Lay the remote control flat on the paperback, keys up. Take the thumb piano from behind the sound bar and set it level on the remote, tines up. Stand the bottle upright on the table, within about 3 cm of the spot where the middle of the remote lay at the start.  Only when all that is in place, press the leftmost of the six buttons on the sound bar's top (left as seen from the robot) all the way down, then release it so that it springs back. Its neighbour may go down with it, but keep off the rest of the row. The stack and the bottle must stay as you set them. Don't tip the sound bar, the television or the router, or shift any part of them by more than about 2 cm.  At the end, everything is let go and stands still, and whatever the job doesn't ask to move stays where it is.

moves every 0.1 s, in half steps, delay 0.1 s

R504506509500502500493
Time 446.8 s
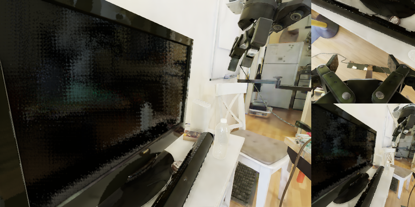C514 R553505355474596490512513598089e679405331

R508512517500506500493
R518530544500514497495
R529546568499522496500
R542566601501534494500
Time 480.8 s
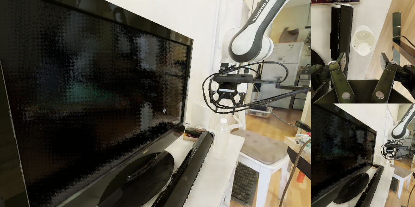C514 R578554417501600500593499463065e629406353

R500496500
R500496500
hold
hold
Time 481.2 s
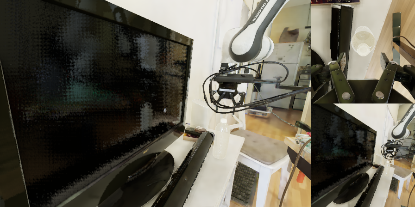C514 R579554417501600500593499464065e629406353

hold
hold
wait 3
R502514499
R500530500
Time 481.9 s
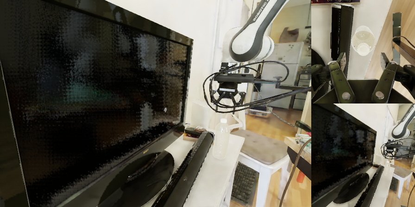C514 R579554417500600500593500464065e629406353

R500538500
R498546504
R496544505
R495540506
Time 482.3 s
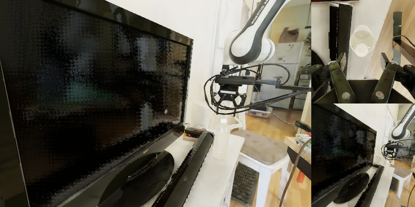C514 R579557416500600499593500464065e627407353

R495532506
R493524508
R493518508
R493516510
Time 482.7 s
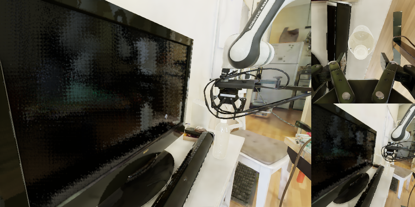C514 R579560416500600499593500464065e625408354

R493514510500500500460
R494516509500500500460
R494516509502500499460
R496514511502500499460
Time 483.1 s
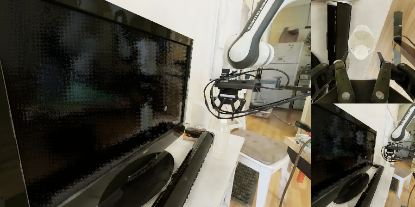C514 R579560416500600499593500464042e624408355

R496510511502500499460
R496508511502500499469
R496508508500500500475
R498508507500500500475
